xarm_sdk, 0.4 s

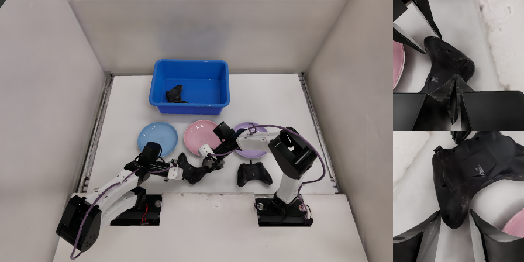R 156 16 38, -47 73 -49, 85 53 -2, 38. L 111 103 65, -6 -93 -36, -97 14 -20, 3. Camera -175 39 967, 49 2 -87, 3 -100 -1
right.set_servo_cartesian([155.9, 16.0, 37.8, -178.2, -60.6, 120.7])
right.set_gripper_position(342)
left.set_servo_cartesian([111.3, 102.7, 65.2, -150.7, -65.3, -125.5])
left.set_gripper_position(27)

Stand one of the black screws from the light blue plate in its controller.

right.set_servo_cartesian([155.9, 16.0, 37.8, -178.3, -60.8, 120.9])
right.set_gripper_position(320)
left.set_servo_cartesian([107.5, 99.6, 58.2, -150.8, -65.7, -126.6])
left.set_gripper_position(0)
